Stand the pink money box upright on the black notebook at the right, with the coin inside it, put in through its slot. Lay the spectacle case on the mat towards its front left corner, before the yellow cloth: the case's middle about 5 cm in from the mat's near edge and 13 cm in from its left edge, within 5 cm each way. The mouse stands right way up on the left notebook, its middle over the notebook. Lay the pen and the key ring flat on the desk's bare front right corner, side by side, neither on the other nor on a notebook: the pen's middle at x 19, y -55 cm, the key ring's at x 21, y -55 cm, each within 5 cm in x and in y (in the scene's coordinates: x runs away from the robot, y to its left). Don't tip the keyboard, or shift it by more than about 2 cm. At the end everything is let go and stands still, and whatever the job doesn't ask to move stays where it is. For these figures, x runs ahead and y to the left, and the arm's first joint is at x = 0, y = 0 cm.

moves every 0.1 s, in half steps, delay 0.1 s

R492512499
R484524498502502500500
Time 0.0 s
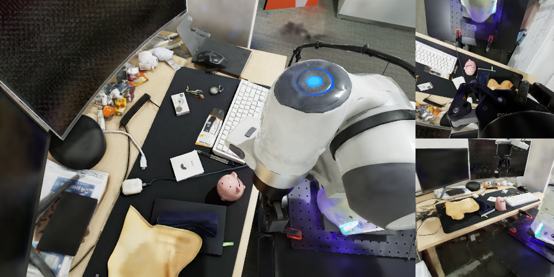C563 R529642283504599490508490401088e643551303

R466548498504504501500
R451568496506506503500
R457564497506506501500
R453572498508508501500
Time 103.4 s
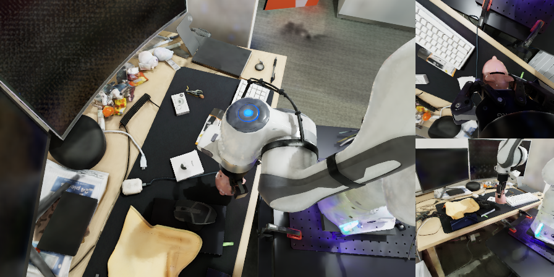C563 R516683309500600500528500404071e603540295

R506498499
hold
hold
R498504502
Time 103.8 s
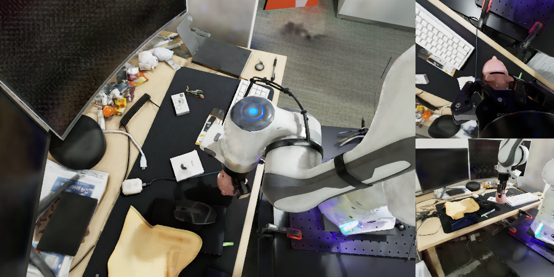C563 R517682308500600500528500404071e606540295

R496502502
R496502501
R496502501
R496502501
R496502501
R496502501
R496502517500504500490
R494502535500506500490
R494502563500510500490
R493502588502514500490
R493504586502512500490
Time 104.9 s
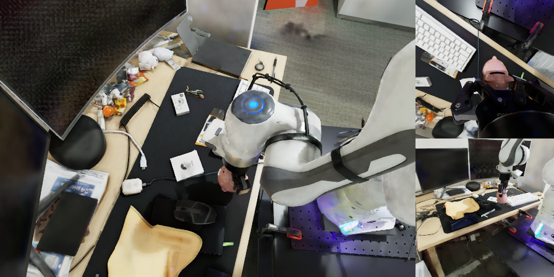C563 R517682312500600499525499403071e605540295

R492504594504512499490
R492504596504512499490
R491504604504512499490
R490504582504508499490
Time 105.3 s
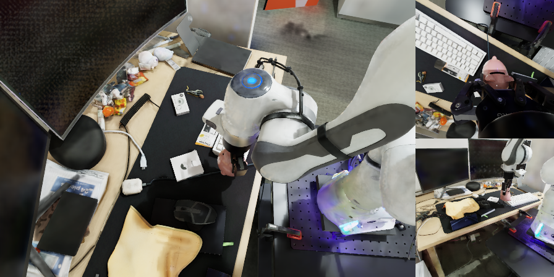C563 R517681325500600499517499401071e603540297

R491506584504508499490
R491506588504510499490
R491506600504512499490
R492504582504508499490
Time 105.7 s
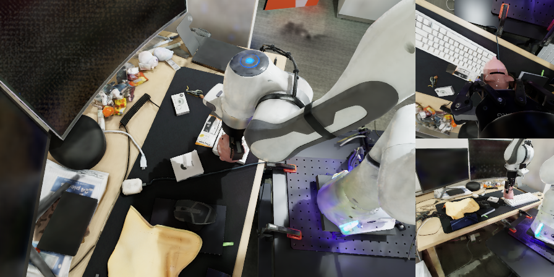C563 R517681336499600499511499401071e599540300

R493506586504508498490
R491506590504510498490
R493506602504512498490
R495506583502508498490
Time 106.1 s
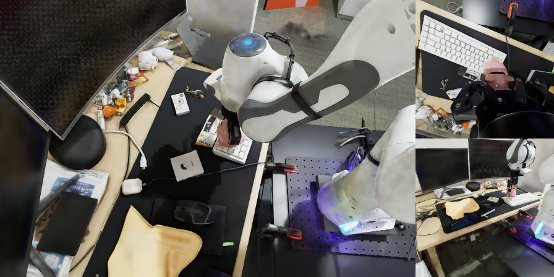C563 R517681348499600499504499400071e596540304

R495506585502508498490
R495508587501510496490
R496506597501512496490
R496506579501510496490
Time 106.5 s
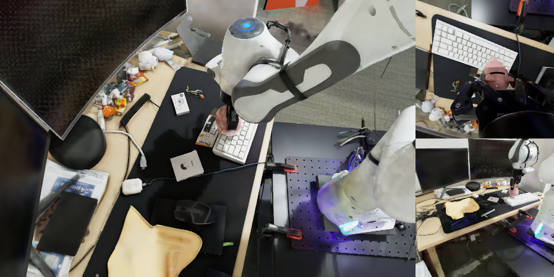C563 R517682360498600499498499400071e591541308

R499506583501510496490
R497506585501510496490
R498506595499512496490
R500506577499510496490
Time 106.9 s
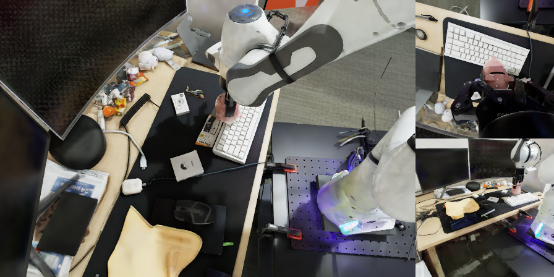C563 R516682373498600500491500400071e587542313

R498506579499510496490
R494506581498512496490
R494506592498514496490
R493506573498510496490
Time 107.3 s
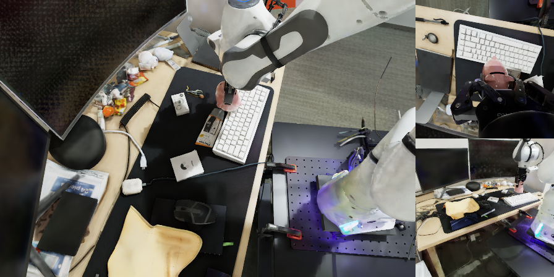C563 R517681385498600501485501401071e583544317

R494508577498510496490
R494510581498512496490
R494508592498514496490
R496508575498510496490
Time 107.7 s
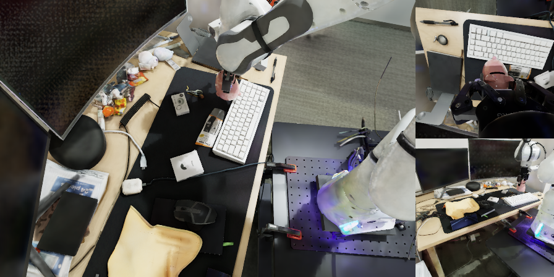C563 R517681396499600501478501402071e579546322

R494510577498510498490
R492510582498512498490
R492508592498514498490
R493508573498510496490
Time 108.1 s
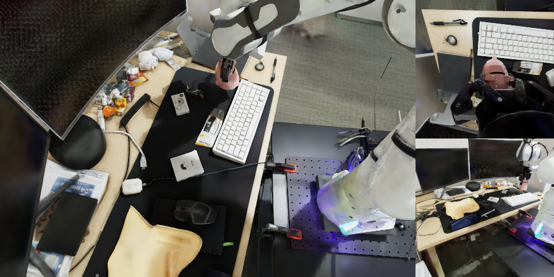C563 R517681408499600501472501404071e575549327

R494510577496510497490
R492512582496512497490
R492510594496514499490
R494510577498510498490
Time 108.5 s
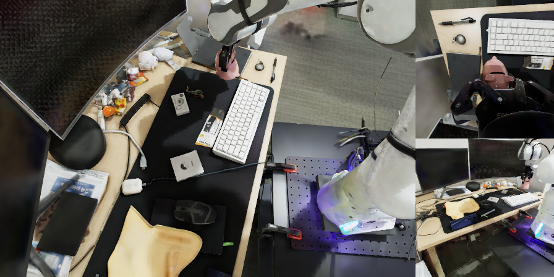C563 R517681419499600501466501406071e572553332

R494512579498512498490
R493514584498512498490
R490512594498514498490
R492512576498512498490
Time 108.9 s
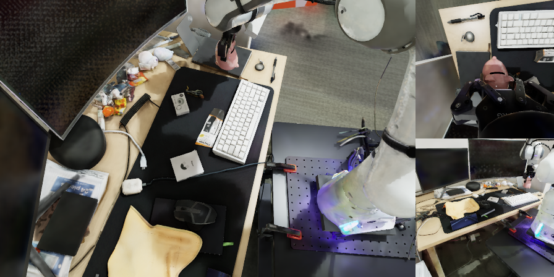C563 R517681431499600501461501408071e569558338

R492516580498514496490
R490520582496514497490
R491520584496516499490
R491536572498514498490
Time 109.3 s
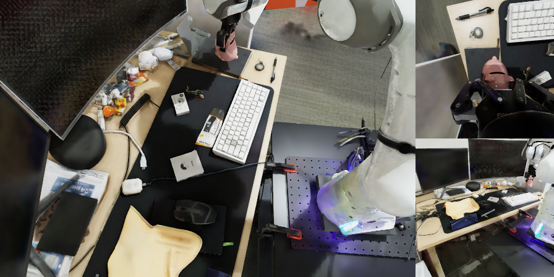C563 R517682442499600501456500410071e566564344

R491548554498510498490
R490556536498508496490
R489552524498506496490
R490544515
